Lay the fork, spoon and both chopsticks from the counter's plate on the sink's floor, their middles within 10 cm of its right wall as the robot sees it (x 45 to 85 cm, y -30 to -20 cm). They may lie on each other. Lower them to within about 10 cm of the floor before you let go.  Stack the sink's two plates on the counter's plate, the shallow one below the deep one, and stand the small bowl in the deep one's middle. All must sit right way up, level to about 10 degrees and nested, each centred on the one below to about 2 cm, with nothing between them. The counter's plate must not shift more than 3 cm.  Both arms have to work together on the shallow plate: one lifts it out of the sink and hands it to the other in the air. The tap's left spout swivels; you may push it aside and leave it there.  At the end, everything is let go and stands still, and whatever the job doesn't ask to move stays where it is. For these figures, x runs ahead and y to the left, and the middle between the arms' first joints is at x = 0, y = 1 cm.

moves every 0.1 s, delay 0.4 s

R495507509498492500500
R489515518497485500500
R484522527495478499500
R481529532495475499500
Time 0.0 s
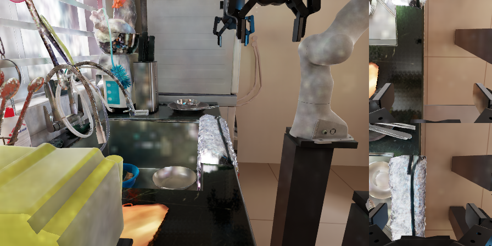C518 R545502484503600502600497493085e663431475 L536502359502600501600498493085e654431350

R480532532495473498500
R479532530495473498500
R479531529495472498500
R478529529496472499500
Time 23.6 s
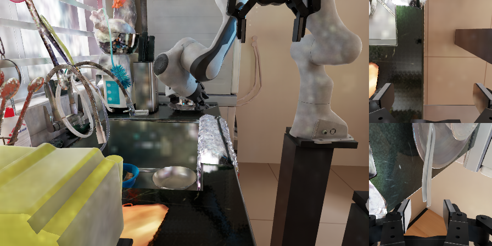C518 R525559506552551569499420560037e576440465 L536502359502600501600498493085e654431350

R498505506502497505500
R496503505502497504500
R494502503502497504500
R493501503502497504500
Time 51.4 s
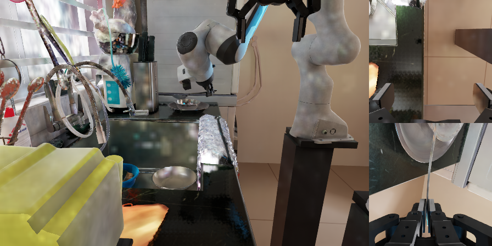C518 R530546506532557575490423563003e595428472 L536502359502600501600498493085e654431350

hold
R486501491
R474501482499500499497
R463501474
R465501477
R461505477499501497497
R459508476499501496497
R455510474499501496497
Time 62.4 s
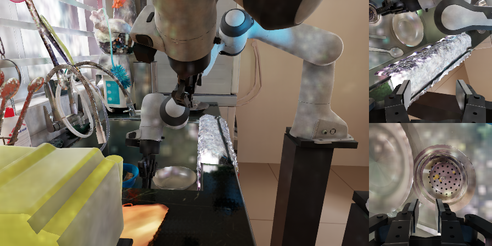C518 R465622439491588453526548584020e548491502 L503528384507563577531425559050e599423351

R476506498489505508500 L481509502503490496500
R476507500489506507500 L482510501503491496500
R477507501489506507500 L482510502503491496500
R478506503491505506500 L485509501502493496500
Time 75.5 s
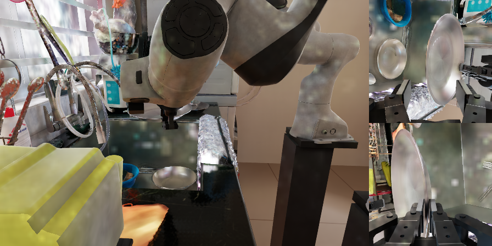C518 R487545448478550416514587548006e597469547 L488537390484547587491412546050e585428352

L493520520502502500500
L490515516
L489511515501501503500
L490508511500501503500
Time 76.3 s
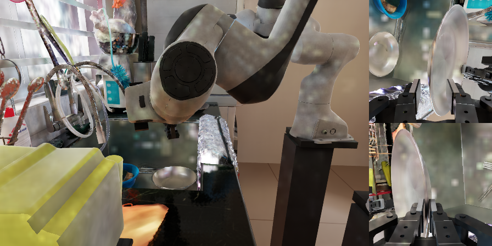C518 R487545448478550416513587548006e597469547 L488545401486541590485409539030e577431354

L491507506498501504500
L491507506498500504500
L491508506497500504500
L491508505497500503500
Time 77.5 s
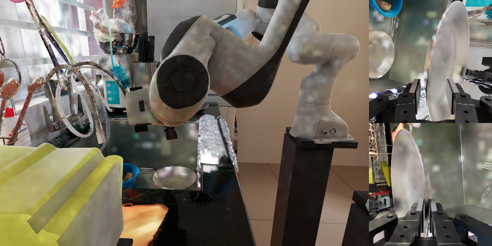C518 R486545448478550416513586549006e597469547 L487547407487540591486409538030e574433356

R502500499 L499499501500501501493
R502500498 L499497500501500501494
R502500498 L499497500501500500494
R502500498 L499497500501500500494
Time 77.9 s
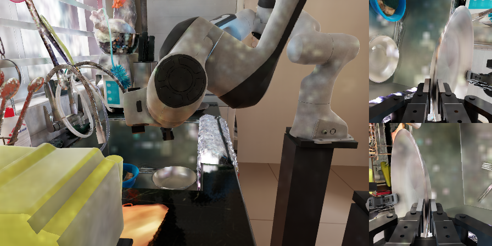C518 R486545449478550417513586549006e597469547 L485549406486542590488409541006e573433356

R502500498 L499497500
R502500498 L499497500
R502500498 L499497500
R502500498 L499497500
R502500498 L499497500
R502500498 L499497500
R502500498 L499497500
R502500498 L499497500
R502500498 L499497500
R502500498 L500497500
R502500498 L500498500
R502500498 L500498500
R502500498 L500498500
R502500498
R502500499
R502500499
R502500499
hold
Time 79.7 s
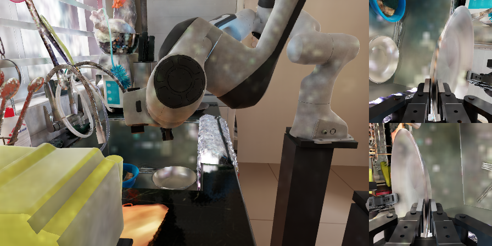C518 R486545449478550416513586549006e597469547 L485549406486541590488409540006e573433356

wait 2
R501501499500500500518
R501501499500500500518
R500500499500500500517
R494499504500501501508 L502502500
R489498509 L504504499
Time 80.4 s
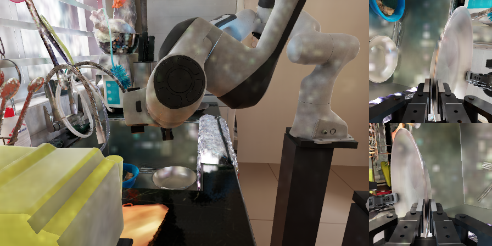C518 R487545449478550416513586548007e597469547 L485549406486541590488409540006e573433356

R489498509 L504505499
R489498509 L504505499
R490498508 L504505498
R493499506 L504504498
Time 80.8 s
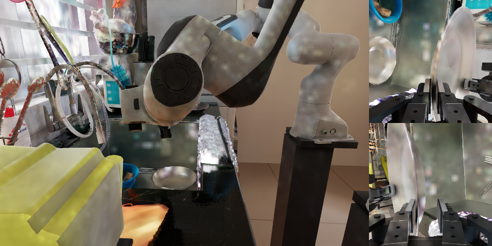C518 R489545446480550416513587548024e597469547 L484547407486540590489409539006e573433356

R496500503 L504503498
L503503498
R505492513 L502502498
R510483528 L501502498
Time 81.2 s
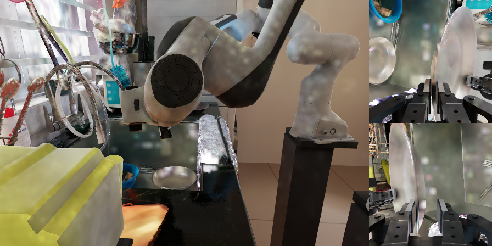C518 R487545448478550416513587548024e597469547 L484548407486540590489409539006e573433356

R514480541502503499500 L501501498
R518480549503506498500
R520486544505506497500
R525494539507510494500
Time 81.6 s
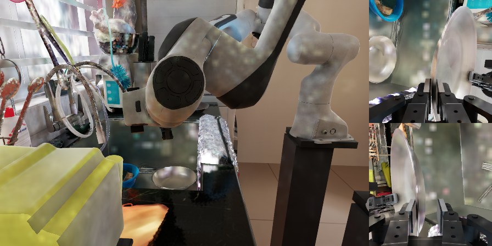C518 R486544451477550416514587548024e600469548 L485548407486540590488409539006e573433356

R527500536509513492500
R524503527509512493500
R524505530510514492500
R523506533510517492500
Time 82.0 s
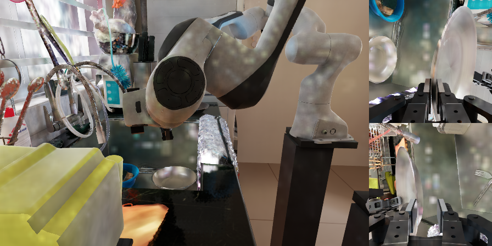C518 R488538467470550419517587547024e611466549 L485549406486541590488409539006e573433356

R520506528509515493500
R522507532510516492500
R523508535510517492500
R520508530509515492500
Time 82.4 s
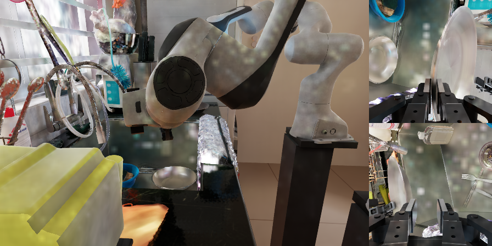C518 R493537477462556426528583548024e621459547 L485549406485541590488409539006e573433356

R521509533510517492500
R522510535510518491500
R519510528509516492500
R521512531509517491500
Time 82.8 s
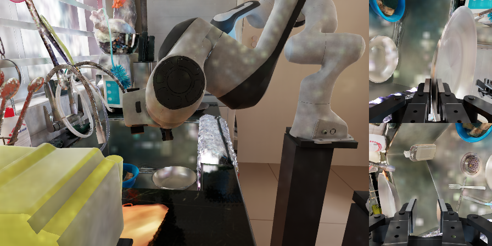C518 R497537488454562437540578548024e629452542 L485549406486541590488409540006e573433356

R522514534509519490500
R519513526507516492500
R521515529507517491500
R522517531507520490500
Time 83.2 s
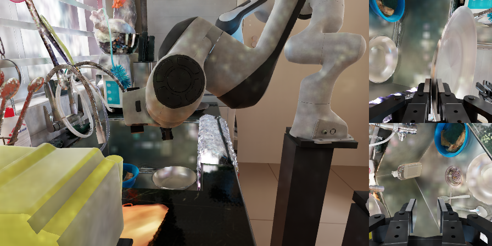C518 R500538499447568449551573544024e635446535 L485548406486541590488409540006e573433356

R519514523506516492500
R521517526506517491500
R522519529506520491500
R524522534506523490500
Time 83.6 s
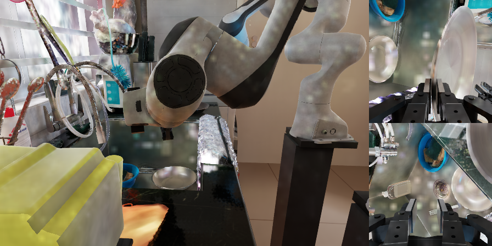C518 R504540509444573461563568537024e638440528 L485548406486541590488409540006e573433356

R526525536505525489500
R527527535505525488500
R527528534504526488500
R526527532504524489500
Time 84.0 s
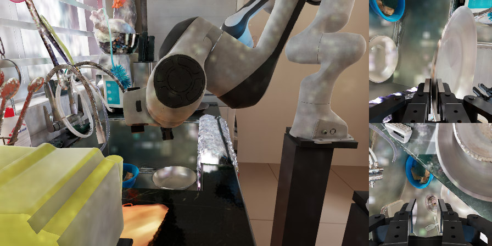C518 R509543519442577474572564527024e637435521 L485549406486541590488409540006e573433356

R523525528504522490500
R521522524504519491500
R516517516504513493500
R513515513503511494500
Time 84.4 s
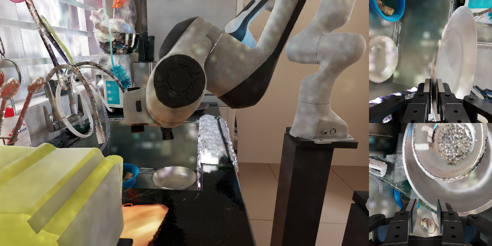C518 R515549530444582489582557508024e634431514 L485549406486541590488409540006e573433356

R510513510503509495500
R509512509502509495500
R508511507502508496500
R507510506502507496500
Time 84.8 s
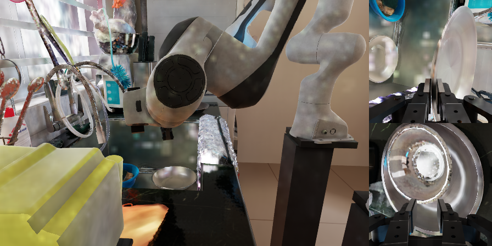C518 R520553536448585499585552496024e628428509 L485549406486541590488409540006e573433356

R506510505502507496500
R506509505502507496500
R505508505502506496500
R504506503502505497500
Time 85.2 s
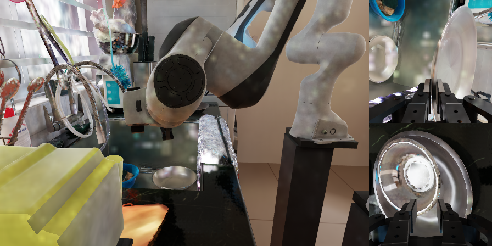C518 R522555540450587503586550490024e626427508 L485549406486541590488409540006e573433356

R502505501502503497500
R501503500502502498500
R500503499502501498500
R500502499
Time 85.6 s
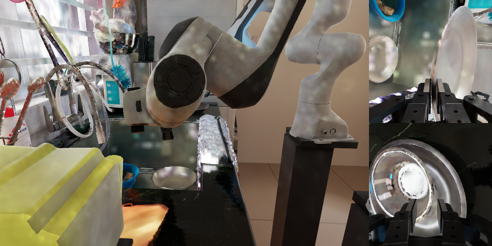C518 R524556541452588505586548485024e624427507 L485549406486541590488409540006e573433356

R500502499
R500502499
hold
hold
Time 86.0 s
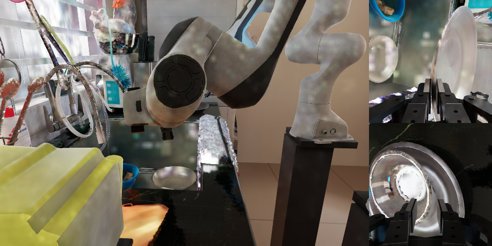C518 R524557542453588506587548485024e622426506 L485549406486541590488409540006e573433356

hold
hold
hold
hold
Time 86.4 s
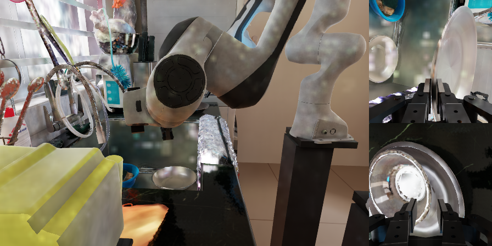C518 R524557541454588508587547485024e621426504 L485549406486541590488409540006e573433356

hold
hold
hold
R495509500
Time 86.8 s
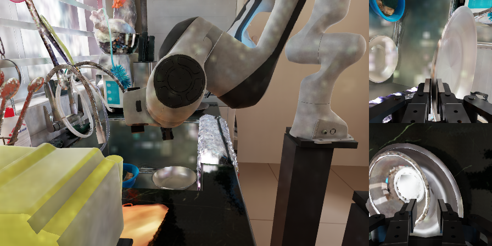C518 R524557542454589508587546485024e619426504 L485549406486541590488409540006e573433356

R491516501
R488520501
R488517500
R488514500
R489512501
R490511502
R491509502
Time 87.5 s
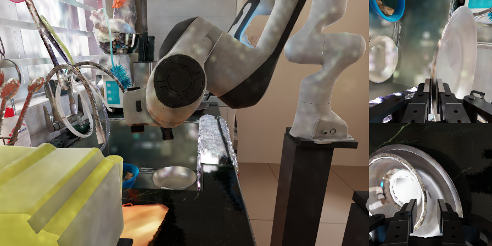C518 R523562542455589509587546484024e616428507 L485549406486541590488409540006e573433356

R492509502
R492509502
R493508501
R493507501
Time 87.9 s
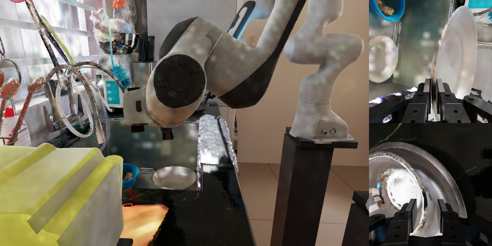C518 R521565542455589509587546484024e612430511 L485549406486541590488409540006e573433356

R493507501
R494505501
R495504501
R496503501
